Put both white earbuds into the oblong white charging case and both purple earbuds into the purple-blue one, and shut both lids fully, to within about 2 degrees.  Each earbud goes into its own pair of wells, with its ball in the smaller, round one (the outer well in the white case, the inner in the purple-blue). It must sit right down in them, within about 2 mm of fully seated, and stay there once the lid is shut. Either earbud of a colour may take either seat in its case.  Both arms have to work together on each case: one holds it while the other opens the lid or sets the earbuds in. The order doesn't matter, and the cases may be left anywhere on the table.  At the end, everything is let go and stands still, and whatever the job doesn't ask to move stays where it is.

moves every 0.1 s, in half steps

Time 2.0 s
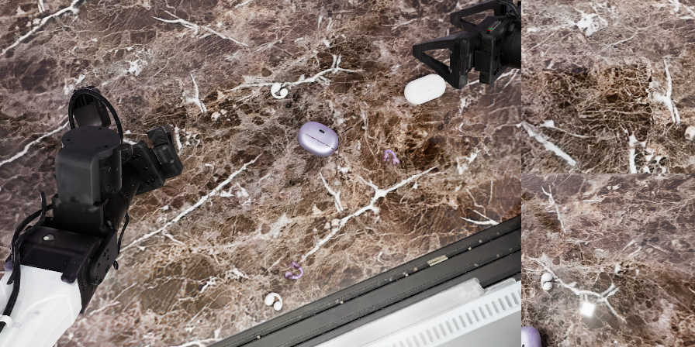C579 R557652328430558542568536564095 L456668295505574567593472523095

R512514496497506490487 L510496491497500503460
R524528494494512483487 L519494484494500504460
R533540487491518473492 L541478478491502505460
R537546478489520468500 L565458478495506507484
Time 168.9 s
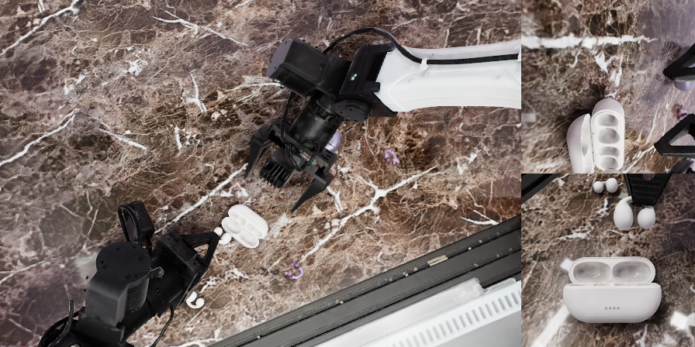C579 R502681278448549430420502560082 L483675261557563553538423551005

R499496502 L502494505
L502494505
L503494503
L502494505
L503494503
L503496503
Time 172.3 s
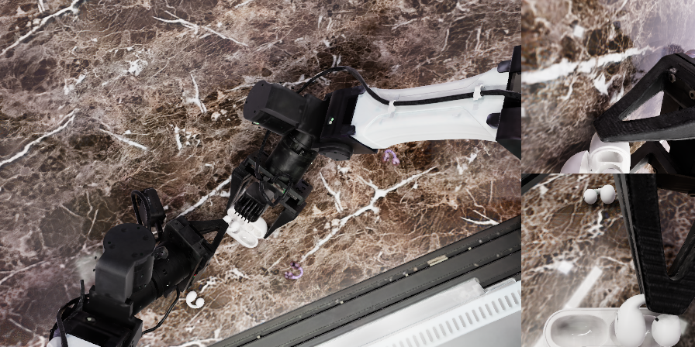C579 R494687268448549430420501560069 L485680266563559551534420550005

R503500499498500499495 L501502492
R503500499498500499495 L501502492
R503500499498500499495 L500502494
R503500499498500499506 L500504494
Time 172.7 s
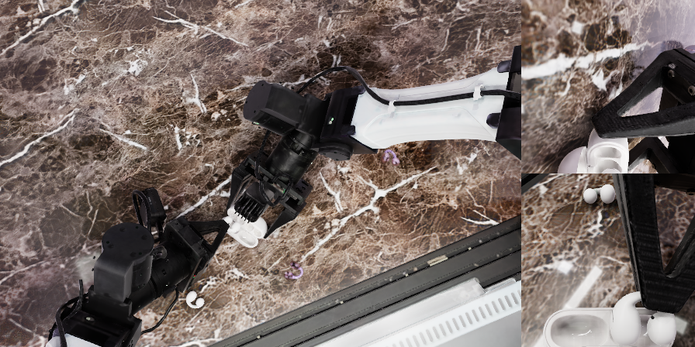C579 R494688268448549430420501561068 L486680266564558550534420549005

L500504496
L498504495
L498504495
L498504495
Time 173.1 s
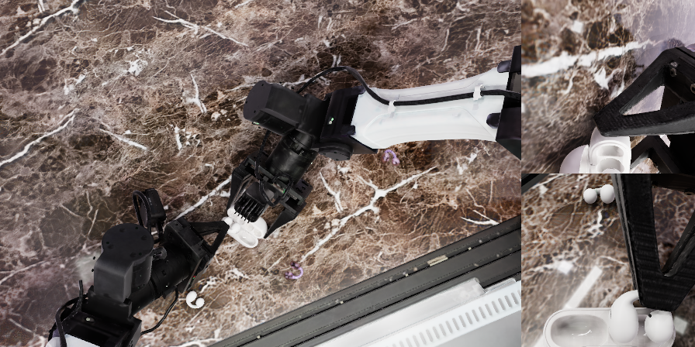C579 R494688268448549430420502561068 L486680265564558550534420550005

hold
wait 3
L501502503499502502500
L504504501
L503506503497504503500
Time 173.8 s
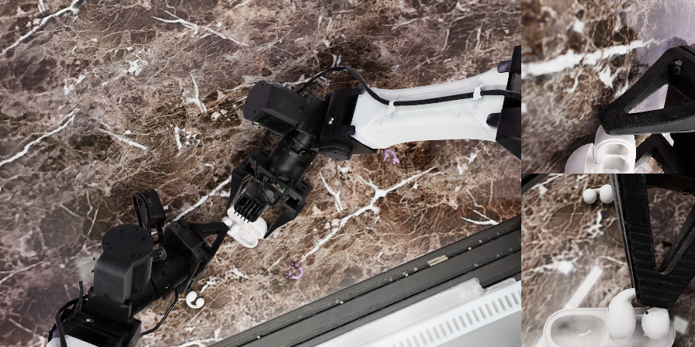C579 R494687268448549430421502561068 L485680265564559550535420549005

L504510506494506504500
L505510509494506504500
L505504515497506503500
L504498517
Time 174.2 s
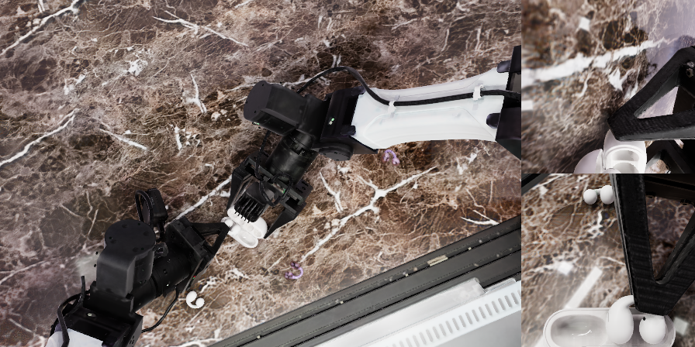C579 R494687268448549430420502561068 L486682265564561547537422550005

L505496515500502500500
L504496512
L504496510
L504494510
L504494510
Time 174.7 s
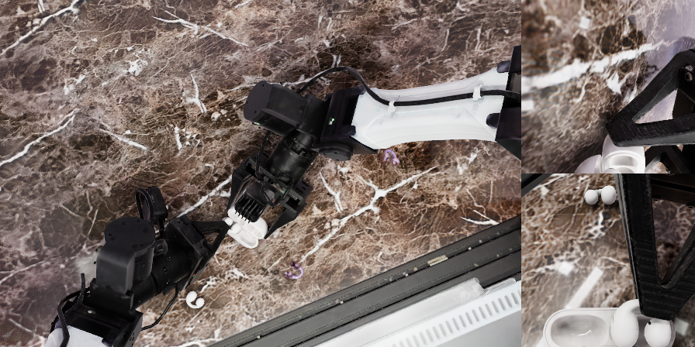C579 R494687267448549430420502560068 L486682266564561547538422549005

L504494510
L502498505
hold
L499504497
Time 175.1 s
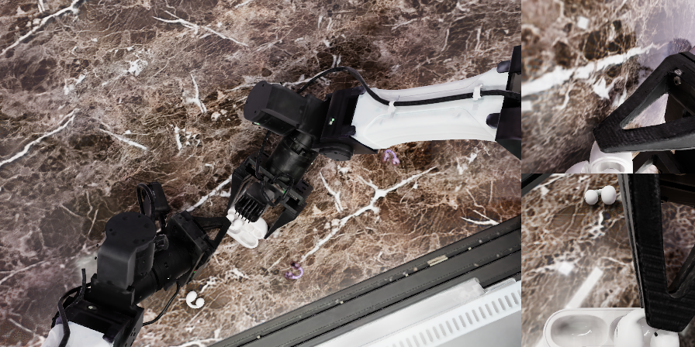C579 R494687267448549430420502560068 L486681267565560547538421549005

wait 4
L502500501
L503500503
L506502507
L509502510502498501500
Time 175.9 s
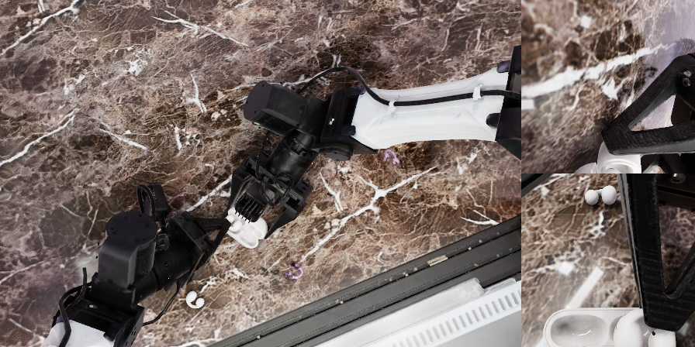C579 R494687267448549430420502560068 L486682267564561546538422550005

L510500508
L508500507
L504502506501496503500
L503502503
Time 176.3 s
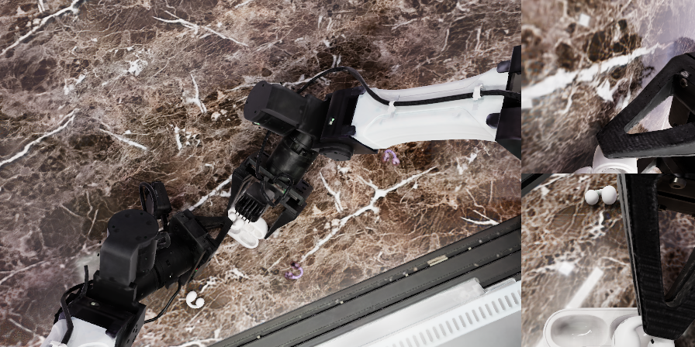C579 R494687267448549430420502560068 L487682267565560546538422550005

L503502503
L503502503
L503502503
L503502503
L503502503
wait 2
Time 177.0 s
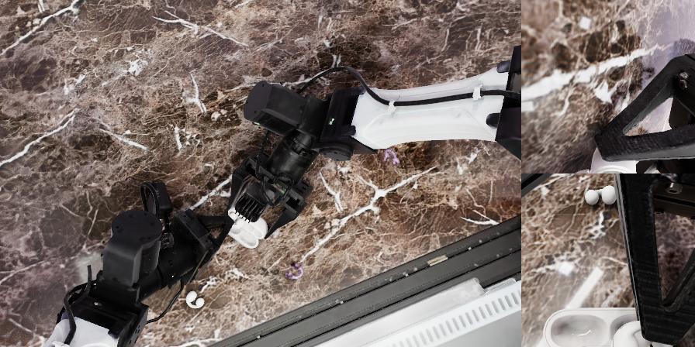C579 R494687267448549430420502560068 L487682268564561547538422550005

hold
hold
hold
L501500503
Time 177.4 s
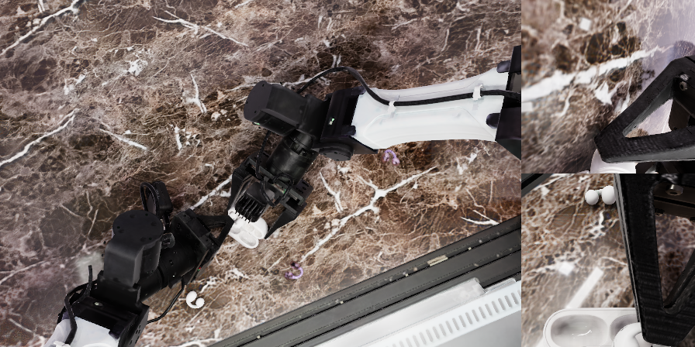C579 R494687267448549430420502560068 L487682268564561547538422550005

L503500503503502499500
L505502509
L506502511501500496500
L503504508
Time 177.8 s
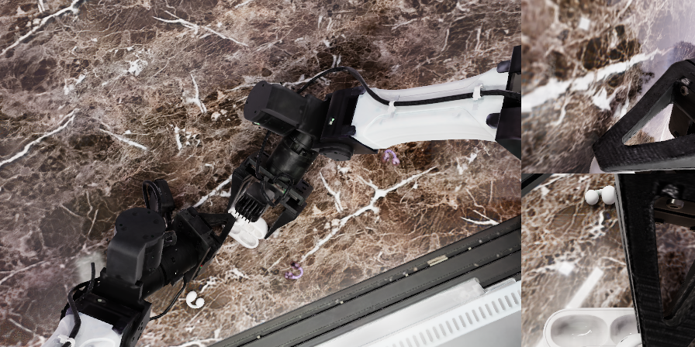C579 R494687267448549430420502560068 L488683269564561547537422550005

L501504503498500499500
hold
hold
L498502499499500502514
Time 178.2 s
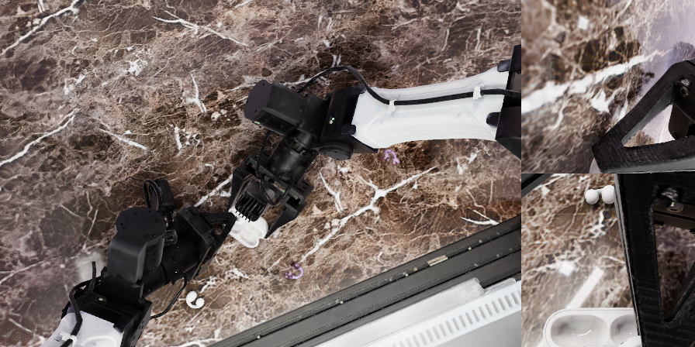C579 R494687268448549430420502560068 L488683269564560547537422550006

L498502499499500502507
hold
hold
hold
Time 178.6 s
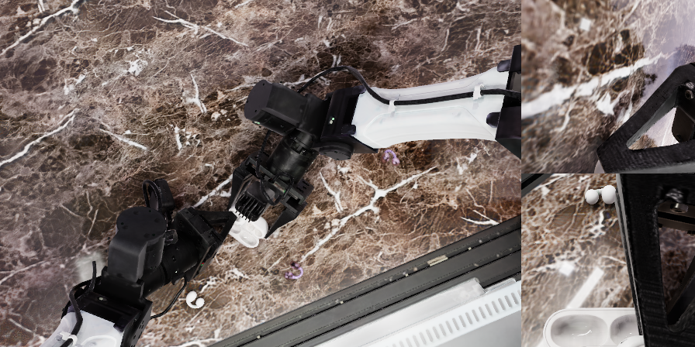C579 R494687268448549430420502560068 L488684269564561547537422551012

hold
hold
L496496490498502499500
L489496478496502500500
L481490467493502501500
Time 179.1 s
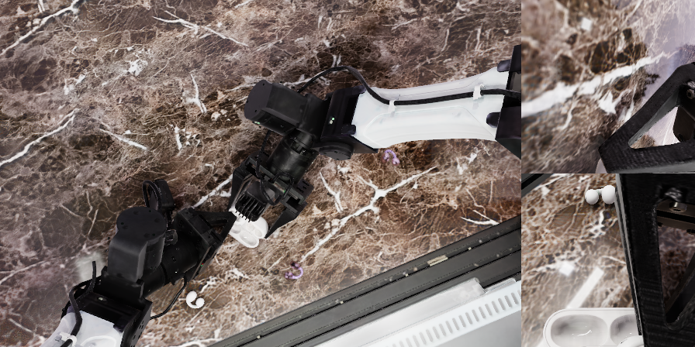C579 R494687268448549430420502560068 L488683268563562547538423551012

L476486458493502501500
L475486454493502501500
L475494455493502501500
L475498460494504500500
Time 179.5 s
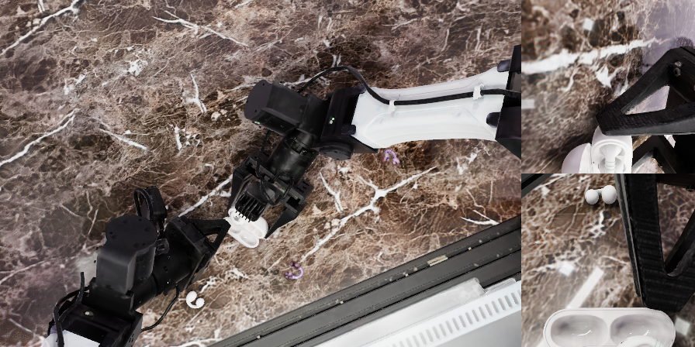C579 R494687268448549430420502560068 L485680265563563546538424552012

L476496462496504500500
L484492476501504498500
L493488486506504496500
L496494490506504496500
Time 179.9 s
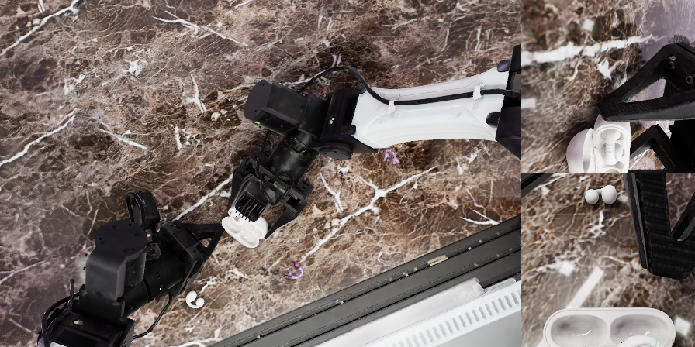C579 R494687268448549430420502560068 L484678264563562547538423552012

L496500490
L496500490
L497498490
L497498492
